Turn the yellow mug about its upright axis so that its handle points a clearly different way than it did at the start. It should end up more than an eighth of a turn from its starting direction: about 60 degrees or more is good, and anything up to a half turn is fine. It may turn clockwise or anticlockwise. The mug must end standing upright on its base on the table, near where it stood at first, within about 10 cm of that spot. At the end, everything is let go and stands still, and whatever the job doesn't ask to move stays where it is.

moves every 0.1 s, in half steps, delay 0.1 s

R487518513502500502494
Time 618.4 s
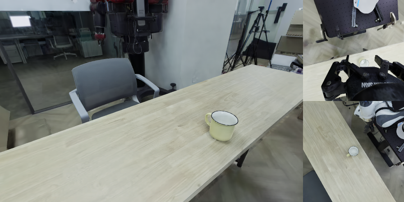C529 R608521338497599483408491463088e633415239

R474534529502500502494
R462554542504500504485
R453568551502500504490
R449574555502500504492
R463558544
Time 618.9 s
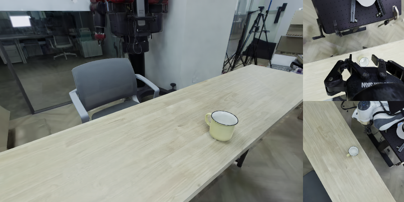C529 R602529344495599486408490463072e630414246

R463556548502500504490
R463554554504500506490
R457560560504498506491
R467546548
R469552550502498504489
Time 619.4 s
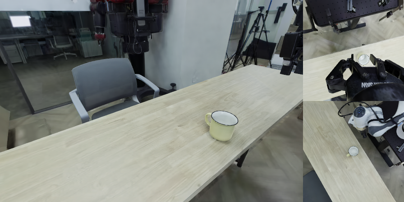C529 R595541350493599487408489463061e623414258

R467558556504498506489
R460566562504500506490
R471554550
R471558550502498502492
R469564554504498504491
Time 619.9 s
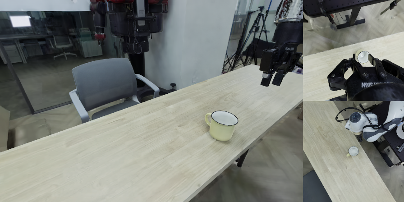C529 R589551357490599489408487463049e616416271

R463572558504498506493
R471556546
R469562546504498502500
R469562546504498502500
R467562544506498504500
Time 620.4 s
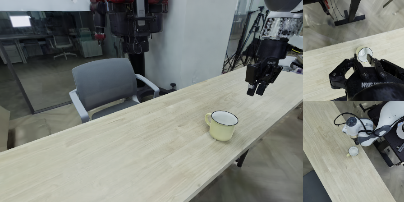C529 R584562363488599491408485464042e608420282

R470558542504498504500
R478546535
R482536531
R486530529
R486526527504498504500
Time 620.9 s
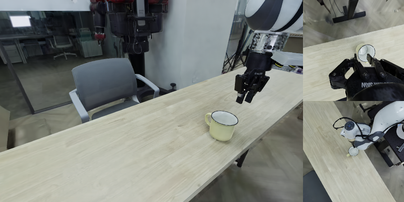C529 R581571367487599491408485463042e603424290

R489522525504498504500
R491520524
R493520522
R491518522
R491518520
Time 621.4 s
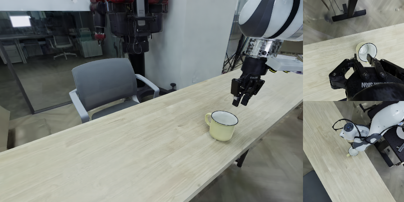C529 R579575369486599492409484463042e601426293

R493512518
R495508518
R495504516
R497500516
R497500514
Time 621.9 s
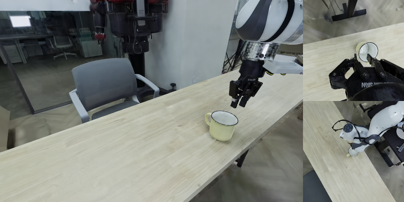C529 R579577369487599492409485463042e600428295

R497500512
R497500510
R498502508
R498502504
hold
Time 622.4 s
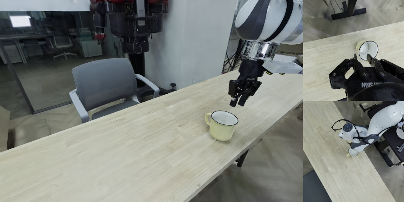C529 R578576371485599493409484462042e600428295

hold
hold
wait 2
R500522500
R500544500
R500542500
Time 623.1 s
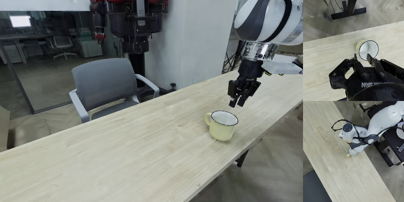C529 R578578371485599493409483462042e599429297

R498550500
R496548502
R494546502
R494540502
R496534502
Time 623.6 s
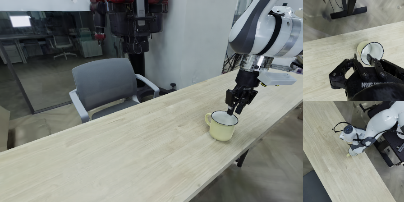C529 R577587370485599493409484462042e597433301

R496526504
R496522504
R496520504
R498520502
R498520502
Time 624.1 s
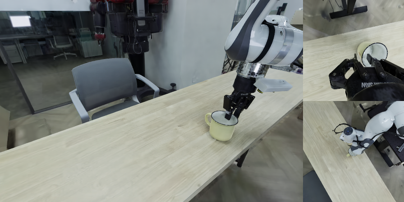C529 R577591370485599493409484462042e596436304

R498514502
R500510502
R500504502
hold
hold
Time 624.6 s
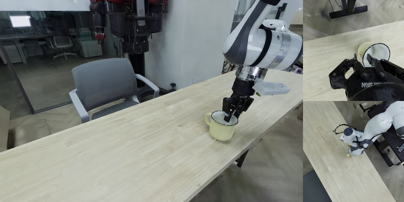C529 R577593370485599493409484462042e596437305

hold
R500500502502500500460
R500500500502500500460
R500500500502500500461
R500500498500500500470
R502500496500500500479
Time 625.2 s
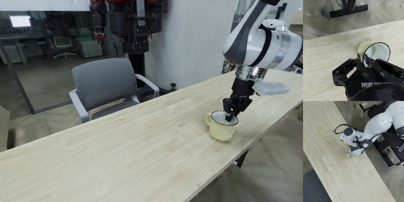C529 R576593371485599494409484462012e596438306

R502500496500500500488
R504500496500500500490
R504500496500500500490
R504500496500500500490
R504500496
R504500496
R504500496
R504500496
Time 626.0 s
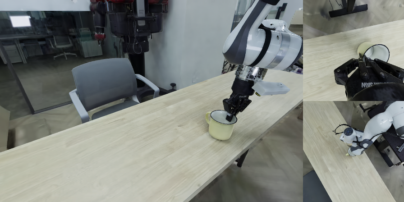C529 R576593371485599494409483462010e596437306

R504488498500496500490
R504476500500490500490
R500472504498474500490
R495468510498460498490
R489470513498450500490
R485472517496444500491
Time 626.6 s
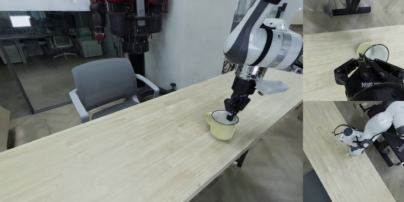C529 R576592371487599493416485448009e596437306

R483476521496442502491
R481478525496442502491
R477482525498442502491
R475486525498440500491
R471488522496440500491
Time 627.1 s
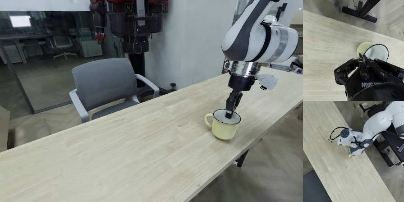C529 R575591373490599488440485421009e597438306

R471488522496440500491
R471488522496442500491
R473488522496442500491
R473486518496442498491
R473486518496440498491
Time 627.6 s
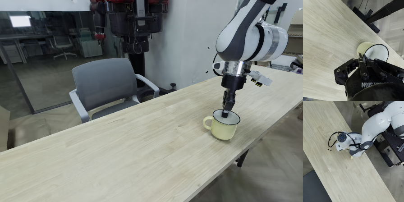C529 R571591374495599486473485405009e596440308

R473486516496440498491
R473486514496440498491
R477492513496450498491
R481498513496458498491
R487498511496472498491
